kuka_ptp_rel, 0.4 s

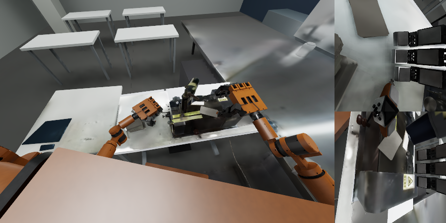R joints 122 -51 -126 -105 -19 14 68, 555 -205 213, 1 24 -97, -91 40 9, 81, tips -131 -42 140, -185 -134 129, -161 -164 127, -136 -190 114. L joints -83 -87 -95 79 -113 -47 -53, 541 219 5, -2 9 -100, 99 16 -1, 18, tips -133 68 120, -117 89 114, -90 112 116, -67 136 107. Torso joints 576. Base. Head 12 51. Camera 84 11 739, 59 13 -79, 19 -98 -2

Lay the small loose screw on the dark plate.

R: GRIP(80.6)
L: PTP_REL {A1 0.25, A2 0.49, A3 0.26, A4 1.77, A5 0.69, A6 0.70, A7 -1.87}
L: GRIP(16.7)
